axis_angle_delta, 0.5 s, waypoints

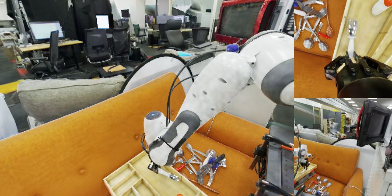R 590 196 149, -5 -2 -100, -10 99 -2, 24. Camera 320 594 848, 55 -68 -49, -79 -61 -3

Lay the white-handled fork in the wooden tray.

position: 0.0 0.5 -1.7; rotation: 0.44 0.29 -0.85 2.3; gripper: 0.0
